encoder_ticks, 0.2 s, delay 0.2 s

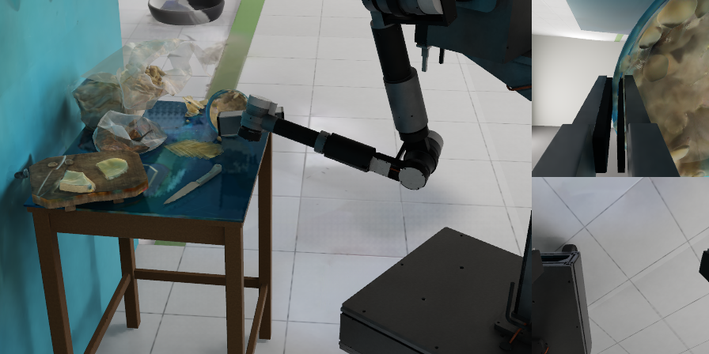R joints 114 -75 -85 -102 14 127 -1, 455 -413 36, -1 0 -100, -2 -100 0, 82. L joints -80 -105 76 -115 -57 72 -112, 559 256 64, 64 -72 -26, 73 68 -8, 3. Torso joints 524. Base. Head 32 43. Camera -724 1647 895, 59 -66 -47, -75 -66 0
3345,1196,1080,890,2212,3497,2035,82,1133,851,2911,740,1394,2870,769,3,524,0,0,2048,2407,2537

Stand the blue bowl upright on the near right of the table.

3344,1196,1080,891,2212,3497,2035,82,1033,731,3048,657,1902,3069,599,0,524,0,0,2051,2406,2537
